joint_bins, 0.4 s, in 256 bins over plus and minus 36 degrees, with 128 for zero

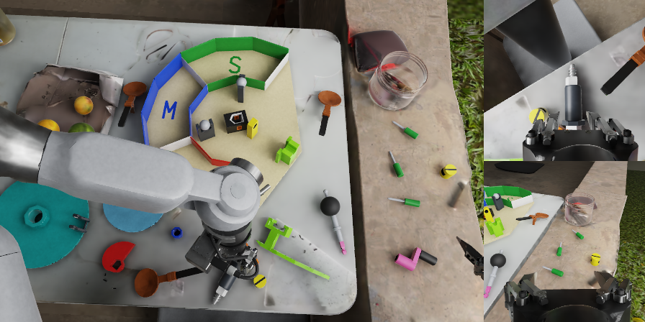R joints -133 53 109 122 50 -34 -52, 290 -451 165, 75 30 -59, 35 -93 -3, 88. L joints 135 69 -97 -119 -3 -28 62, 228 -7 33, -21 -2 -98, 49 86 -12, 42. Camera 122 -27 896, 37 1 -93, 4 -100 0

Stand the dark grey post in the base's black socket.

128 128 128 128 128 128 128 255 132 129 130 128 133 130 126 120
